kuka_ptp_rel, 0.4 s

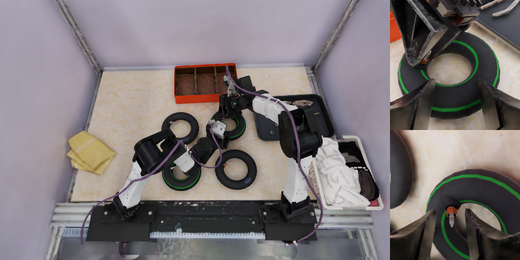R joints 20 116 81 -21 -24 10, 415 -72 65, 33 56 -76, 37 -81 -45, 38. L joints -56 126 48 74 -21 -2, 343 -80 62, 83 -56 -8, -56 -83 1, 56. Camera -160 10 979, 48 4 -88, 1 -100 -4

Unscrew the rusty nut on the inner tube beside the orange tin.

R: PTP_REL {A1 -1.66, A2 -0.19, A3 -3.21, A4 2.19, A5 -0.74, A6 25.16}
R: GRIP(38.3)
L: PTP_REL {A1 -0.07, A2 0.01, A3 0.02, A4 -0.03, A5 -0.07, A6 -0.03}
L: GRIP(55.7)
